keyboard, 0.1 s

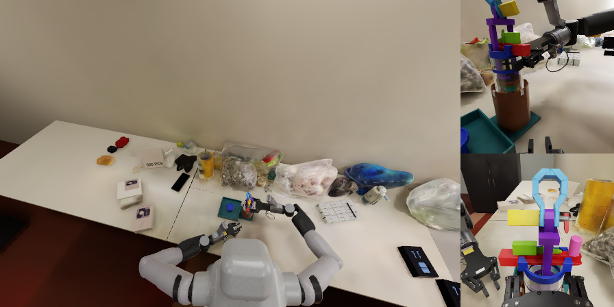R 152 1110 504, -95 22 23, 24 0 97, 62. L 85 1217 399, 84 25 48, 50 0 -87, 18. Camera 1269, 2 76 65, 100 -2 0

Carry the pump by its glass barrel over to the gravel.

R> f3 x11 L> x1
